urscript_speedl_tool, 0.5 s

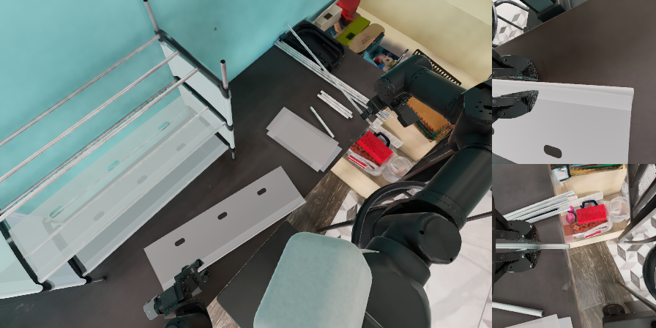R 509 932 554, 6 99 15, -84 13 -52, 9. L -153 981 -42, 14 96 26, -56 -14 82, 17. Camera 996, 0 94 34, 100 0 0

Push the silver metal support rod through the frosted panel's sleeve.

speedl(in_tool([0.006, 0.055, -0.019, 0.00, 0.02, 0.18]), a=5) # right
rq_move(255) # right
speedl(in_tool([0.016, -0.013, -0.006, -0.02, 0.00, -0.06]), a=5) # left
rq_move(255) # left
